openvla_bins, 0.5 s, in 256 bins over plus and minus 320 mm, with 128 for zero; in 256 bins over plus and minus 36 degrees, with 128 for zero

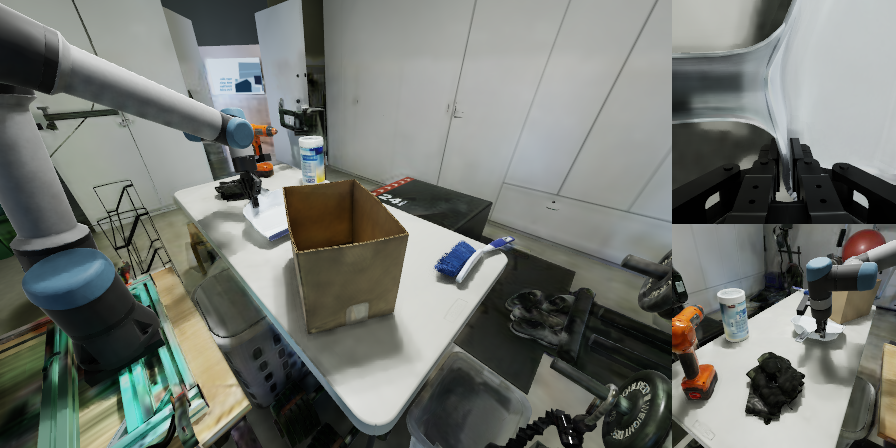R -287 -76 844, 16 96 24, 73 5 -69, 7. Camera 447, -2 -85 -53

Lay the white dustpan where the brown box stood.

129 130 130 128 128 128 0
